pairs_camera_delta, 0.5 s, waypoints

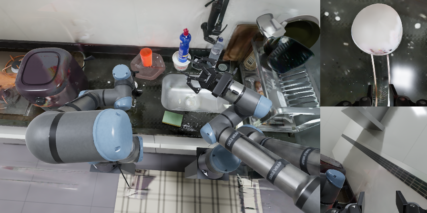R 97 -153 675, -84 -51 15, 48 -85 -22, 48. L -163 -54 1075, 2 31 95, 99 -13 2, 26. Camera 1005, 0 -41 -91

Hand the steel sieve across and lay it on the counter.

R: position x=+1 y=+1 z=+0 rotation rx=+0.0 ry=-0.2 rz=-0.3 grip=-1 | L: position x=-1 y=+1 z=+1 rotation rx=+0.3 ry=-0.6 rz=+0.1 grip=-26
